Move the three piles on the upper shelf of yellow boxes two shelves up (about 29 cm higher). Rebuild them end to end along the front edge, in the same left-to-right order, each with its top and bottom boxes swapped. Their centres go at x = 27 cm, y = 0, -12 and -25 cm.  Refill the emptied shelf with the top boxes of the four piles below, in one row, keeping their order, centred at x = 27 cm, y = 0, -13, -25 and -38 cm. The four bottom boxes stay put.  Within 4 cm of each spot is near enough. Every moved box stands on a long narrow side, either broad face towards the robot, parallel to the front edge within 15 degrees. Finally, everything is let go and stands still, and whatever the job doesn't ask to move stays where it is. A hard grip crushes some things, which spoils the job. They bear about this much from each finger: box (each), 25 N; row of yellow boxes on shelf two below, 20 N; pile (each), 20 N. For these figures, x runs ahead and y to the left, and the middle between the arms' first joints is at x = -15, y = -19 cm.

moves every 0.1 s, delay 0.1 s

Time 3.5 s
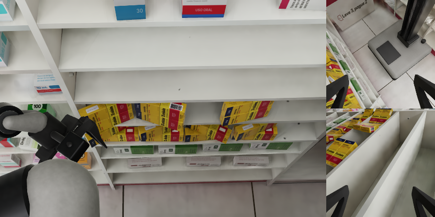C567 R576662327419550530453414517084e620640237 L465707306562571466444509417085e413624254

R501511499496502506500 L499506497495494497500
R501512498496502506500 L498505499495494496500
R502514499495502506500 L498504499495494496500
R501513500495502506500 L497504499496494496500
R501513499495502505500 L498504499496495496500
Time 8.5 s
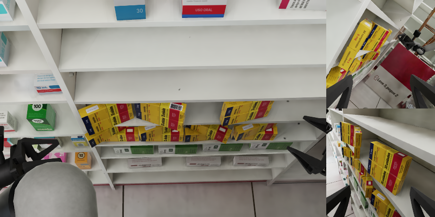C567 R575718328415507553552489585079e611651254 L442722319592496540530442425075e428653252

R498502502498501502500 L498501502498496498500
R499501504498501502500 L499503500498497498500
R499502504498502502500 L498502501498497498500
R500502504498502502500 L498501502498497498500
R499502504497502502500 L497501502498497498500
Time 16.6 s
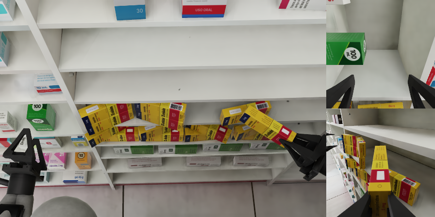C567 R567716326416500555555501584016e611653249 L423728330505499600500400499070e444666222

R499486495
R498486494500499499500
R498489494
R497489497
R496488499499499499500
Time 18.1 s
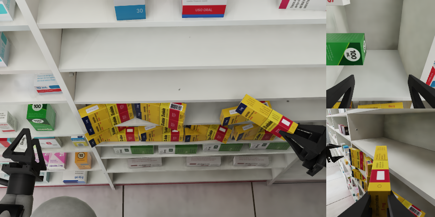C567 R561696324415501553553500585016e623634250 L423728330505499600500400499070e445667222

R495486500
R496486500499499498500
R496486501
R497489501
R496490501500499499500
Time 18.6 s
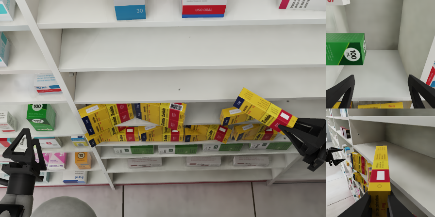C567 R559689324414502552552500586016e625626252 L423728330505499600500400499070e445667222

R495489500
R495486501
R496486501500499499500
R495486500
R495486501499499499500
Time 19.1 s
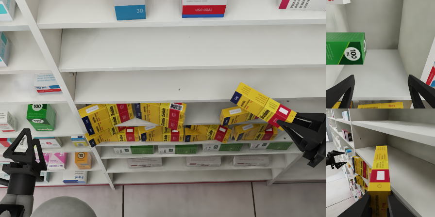C567 R557683324414503551551500586016e626620254 L423728330505499600500400499070e445667222

R495486501
R497489501
R497489501
R497488501499499499500
R496486501
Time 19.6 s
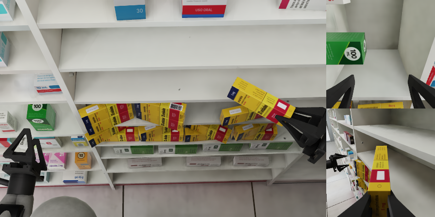C567 R554677324413504549549500587016e627614256 L423728330505499600500400499070e445667222

R496485502
R495486501
R496487502
R497488502499500499500
R497489501
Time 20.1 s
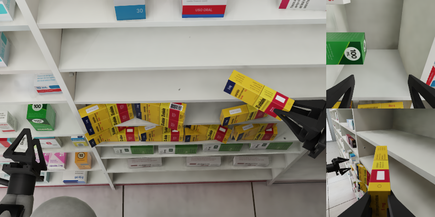C567 R552670324412504548548500588016e627607257 L423728330505499600500400499070e445667222

R497489502
R498491502500500499500
R498492502
R498493502
R498493502
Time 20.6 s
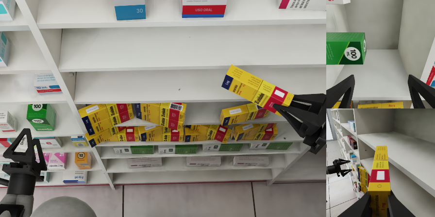C567 R550665324412505547547499588016e626602258 L423728330505499600500400499070e445667222

R498494502
R499495502499500500500
R499495502
R499496502
R497495500
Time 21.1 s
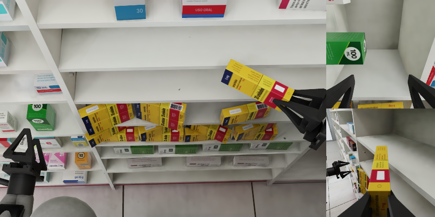C567 R550662325412505548548499588016e626599258 L423728330505499600500400499070e445667222

R498496500
R498496501
R499496501499500499500
R498495501
R498495501
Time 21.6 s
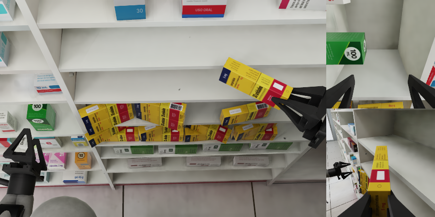C567 R549660325412506547547500588016e626597259 L423728330505499600500400499070e445667222

R498496501
R499496501
R499497501
R500498501e499500495
Re499501495
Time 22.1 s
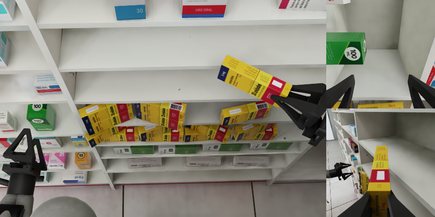C567 R547658325412506547547501588016e626595259 L423728330505499600500400499070e445667222

R500498504
R501498504
R501502501
R500502499
hold
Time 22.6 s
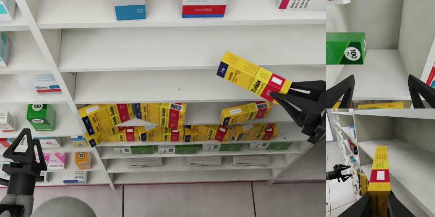C567 R547657325412505547547500588016e625595258 L423728330505499600500400499070e445667222

R501502500
hold
hold
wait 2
R497501514
R495502525500502499500
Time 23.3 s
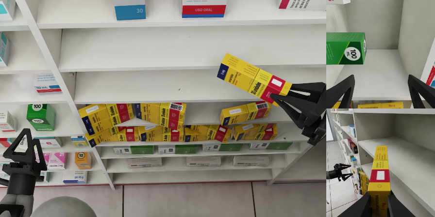C567 R547658326412507547547500588016e625596258 L423728330505499600500400499070e445667222

R495499529501504500500
R496498522501503501500
R499501519500503501500
R499501516500503500500
R498500514
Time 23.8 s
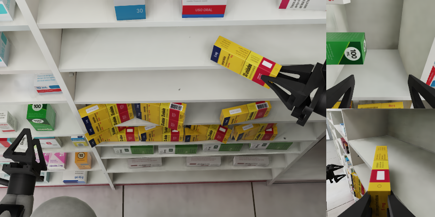C567 R545660335413507549549500587016e626603259 L423728330505499600500400499070e445667222

R499499512501503500500
R500499511501503500500
R500499509
R501501507
R501505505
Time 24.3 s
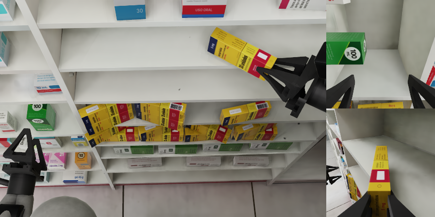C567 R543660340415507551552500586016e626607260 L423728330505499600500400499070e445667222

R500506503
R500503502
hold
R501500501500501500525
R501500501500501500525
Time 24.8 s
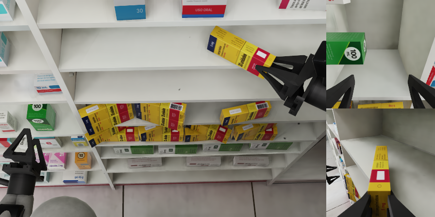C567 R543661341415507552552499586020e626609260 L423728330505499600500400499070e445667222

R501500501500501500516
hold
hold
hold
hold
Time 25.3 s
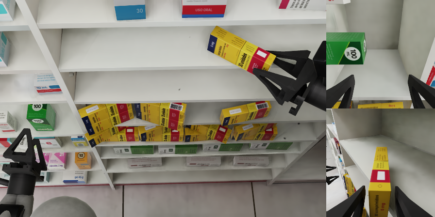C567 R544661341415507552553499585039e626609260 L423728330505499600500400499070e445667222

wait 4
R510500491
R521501482
R523512478500500500505
R518524479500501500505
R510521486
R508523492500501500509
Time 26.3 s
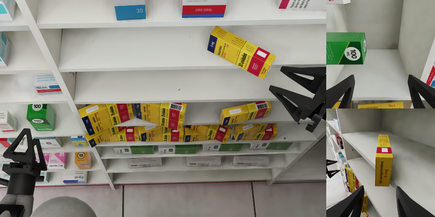C567 R552667334416508553554499584043e626606258 L423728330505499600500400499070e445667222

R508527497502501500509
R511535497502502500505
R505524495
R505522497502501501508
R507526498503501500508
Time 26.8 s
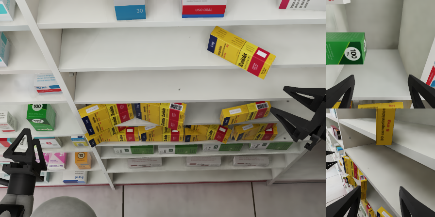C567 R556680332417508556556497583052e626617257 L423728330505499600500400499070e445667222

R511535498502502499506
R504524494
R504523495501501501509
R507526497503501500508
R510535498502501500505
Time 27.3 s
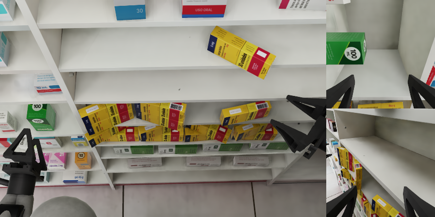C567 R561693332419507559558493581063e623629255 L423728330505499600500400499070e445667222

R503525494
R502523495501501501509e490526489
R507527497503501500509e486531487
R509535496502502500506
R502527491
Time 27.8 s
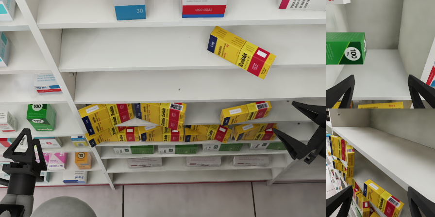C567 R566707332421506561560490579073e618643251 L423728330505499600500400499070e445667222

R501524494501500501508
R506525498503500500508
R509527500502502499505
R501521497
R499511499
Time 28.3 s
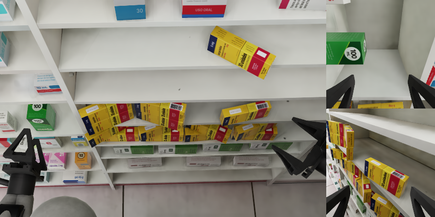C567 R569722329422507563562490578080e609655249 L423728330505499600500400499070e445667222

R500509502501500500506
R500508504502501500506
R500509504e484514502
R497507504
R498507503
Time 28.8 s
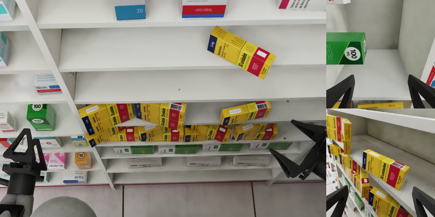C567 R569727330423506564563489577085e602661249 L423728330505499600500400499070e445667222

R498508501
R499505503
R499503504503500500500
R499501504
R497500502
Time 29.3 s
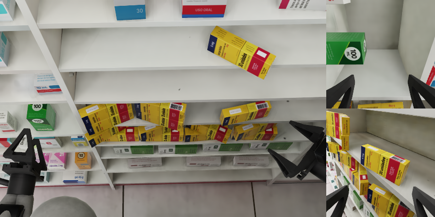C567 R570731331424506564564489576085e597665251 L423728330505499600500400499070e445667222

R497499500
hold
hold
hold
hold
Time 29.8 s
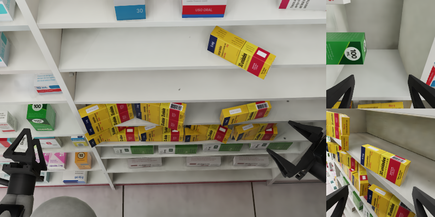C567 R569731331424505564563489576085e596666252 L423728330505499600500400499070e445667222

hold
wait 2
R494499514
R487499527
R488496527
R488496527
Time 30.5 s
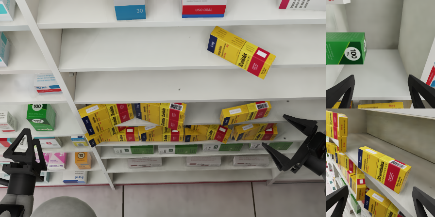C567 R565730337423504563562487577085e594666256 L423728330505499600500400499070e445667222

R487500528
R483501525
R480499521
R483499518
R483502515e491503505
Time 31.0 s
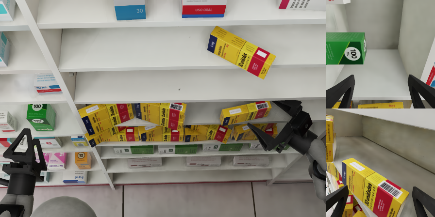C567 R557729347422504563562487577085e589667263 L423728330505499600500400499070e445667222

R490501510499501500495e494503501
R497500505499502501495
R501500502499501500491
R501500502500501500492
R502500501500500500491
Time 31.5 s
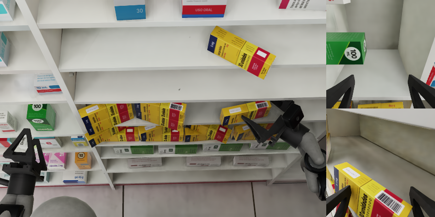C567 R555730351423505564563487577076e586668265 L423728330505499600500400499070e445667222

R502500500500500501492
R503501499499500501491
R504501499499501500492
R505500498500501500491
R506500497500501500491
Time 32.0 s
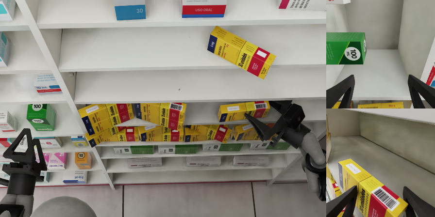C567 R556730351423505564563488577059e586668265 L423728330505499600500400499070e445667222

R506500497500500501491
R506500497500500500492
R506499496500501500491
R506500495499501501492
R506501492497501502491
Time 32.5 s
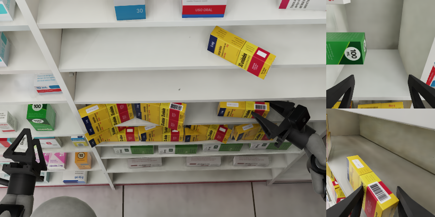C567 R558730350423505564563487576042e588668264 L423728330505499600500400499070e445667222

R503500492496500503492
R501501490495500504491
R502501490495501505491
R500502492496501504495
R498502493497501502494
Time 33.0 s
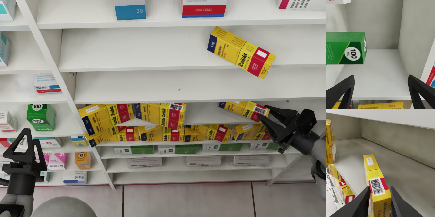C567 R560729346423504564564495577026e592667259 L423728330505499600500400499070e445667222

R496501493498500502495
R497500493498500502500
R497501492497501502500
R497500495498501501495
R499501498499501501495
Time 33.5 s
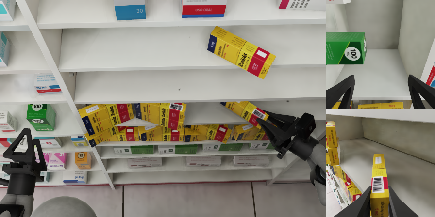C567 R559729343423505564564498577020e594666256 L423728330505499600500400499070e445667222

R500501500499500501491
R500501500499500501492
R499500500500500501492
R499500500500501501495
R500500500500500500505
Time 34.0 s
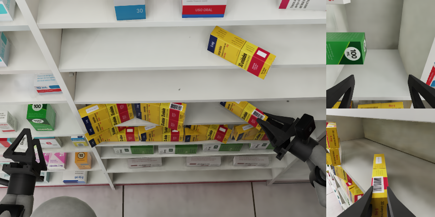C567 R558729343423504564564499577017e594666256 L423728330505499600500400499070e445667222

hold
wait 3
R502496497
R503492493
R508494483
R510498474
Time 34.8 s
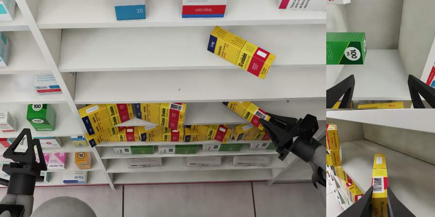C567 R560727341423504564564499577016e597665254 L423728330505499600500400499070e445667222

R514503466
R515502463
R512500469
R509493471
R506485470
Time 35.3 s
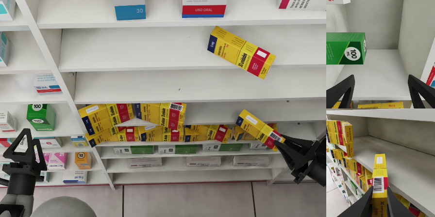C567 R567728327424506564564500576016e604660246 L423728330505499600500400499070e445667222

R501469479500498500500e529471482
R495459488499496500500e533462490
R489451497500495500500
R491450500500495499500
R489450499499495499500
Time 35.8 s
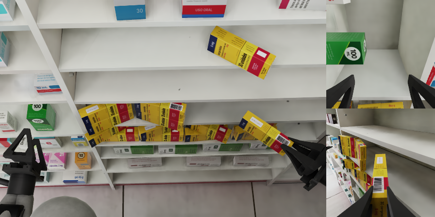C567 R565709321421503561561499579016e617644242 L423728330505499600500400499070e445667222

R488450499499495499500
R489450500499496499500
R489448502500496499500
R488447502500495499500
R489446502500495500500
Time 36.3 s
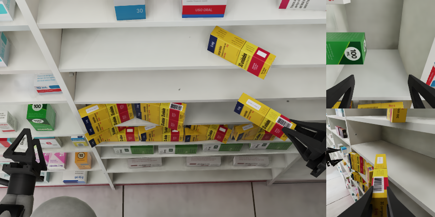C567 R559684321417505556556500583016e627618253 L423728330505499600500400499070e445667222

R489445503501496500500
R489446502501496499500
R488446502501496499500
R488445503501496499500
R488447504501496500500
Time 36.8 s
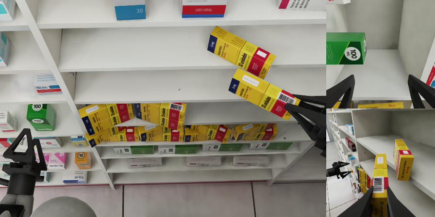C567 R554658322414505550550500586016e624591262 L423728330505499600500400499070e445667222

R488449505501495500500
R493470503
R497489501
hold
hold
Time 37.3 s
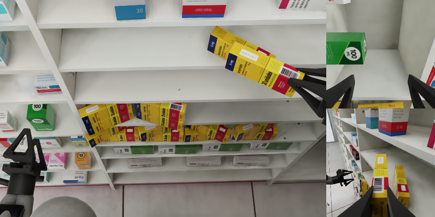C567 R550642324412505546546499589016e619575263 L423728330505499600500400499070e445667222

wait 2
R495499513500501500500
R491498528500503500500
R490497534500504501500
R491499531500504502500
R492501531500504501500
R496506520499503501500
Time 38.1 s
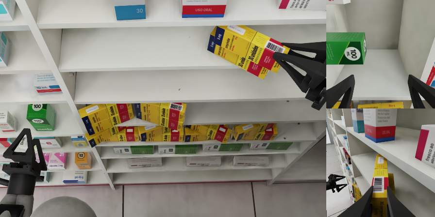C567 R545641336413504549549499587016e622583263 L423728330505499600500400499070e445667222

R501509510e507524494
R503509504e504514494
R501502503
R501498502501500499525
R502501501501500499524
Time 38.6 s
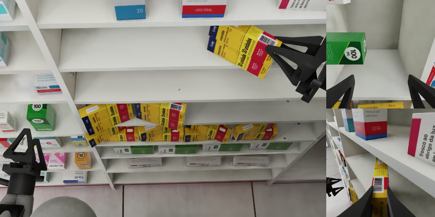C567 R544644340414503552552502586020e625592261 L423728330505499600500400499070e445667222

R502501501501500499516
R502501502
R501500501
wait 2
R510500494
R521500487
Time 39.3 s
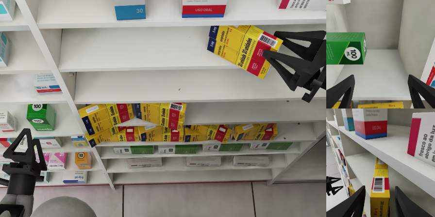C567 R544644339414503551551501586039e625591262 L423728330505499600500400499070e445667222

R515509482501500494510
R503516480502500490510
R493521478503500489518
R487523476502500489513
R483524477502500490517e503510495
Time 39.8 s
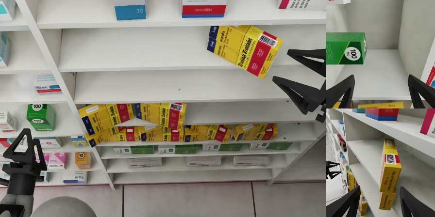C567 R549650331415512552551488585056e623585262 L423728330505499600500400499070e445667222

R483525479502500490511e506517490
R480519488503500491516
R478511496504499491511
R478507502504499491516
R478507505504500491511
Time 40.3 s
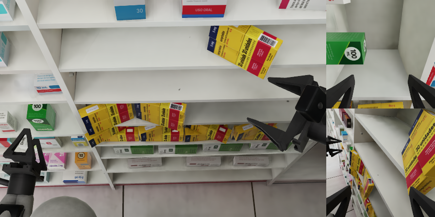C567 R541664323419528552546476585080e625592259 L423728330505499600500400499070e445667222

R488500510504500496506
R497495511
R505497511
R507501511
R506500510
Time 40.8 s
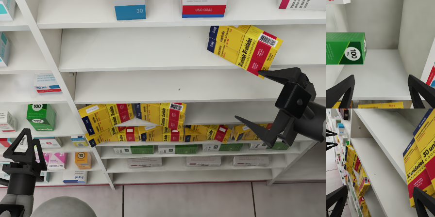C567 R538666327421532553545470584087e626598258 L423728330505499600500400499070e445667222

R505499510
R505499511
R505500511
R505499511
R504499512
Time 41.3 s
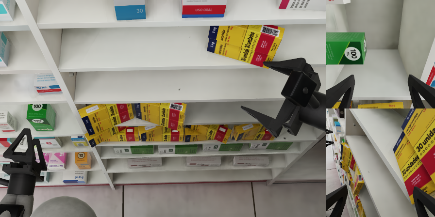C567 R541667332421532553545470584087e626599259 L423728330505499600500400499070e445667222

R503499512
R503500512e496502505
R501500507e496499504
R499494510
R499494511
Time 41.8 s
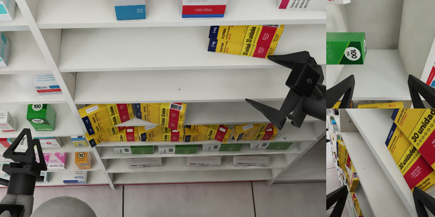C567 R544668337422532553545471584087e625601260 L423728330505499600500400499070e445667222

R500501507
R501501507
R500500508
R501501508
R500500505
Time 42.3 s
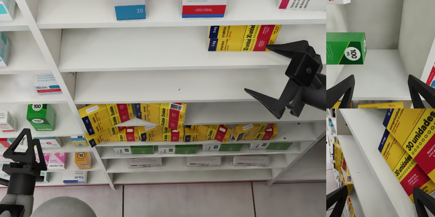C567 R543667341421530553545470584087e625602261 L423728330505499600500400499070e445667222

R500500502
hold
hold
hold
R499501485
R499502470
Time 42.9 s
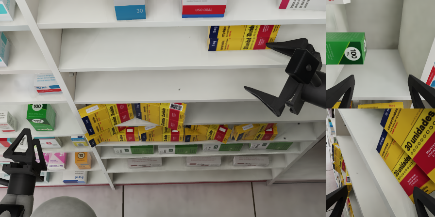C567 R544667342421530553545470584087e625603261 L423728330505499600500400499070e445667222

R500502467
R493510474499498504495
R490521479499498506495
R489516485499498506500
R491522494498499505491
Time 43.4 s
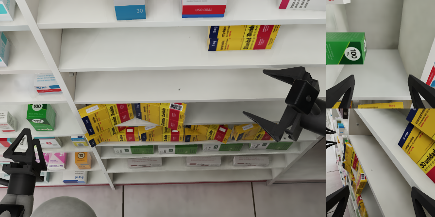C567 R542673329419529551544473586083e625604260 L423728330505499600500400499070e445667222

R488525501499498507495
R485533502498497509495
R482535498497496509491
R482533499498497509495
R483531500499497509495
